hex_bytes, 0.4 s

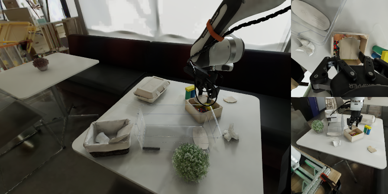R 263 475 662, -1 100 -1, -37 0 93, 63. Camera 573, -4 56 83, 100 7 0

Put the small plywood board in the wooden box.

8008008007FC7FE811BB5
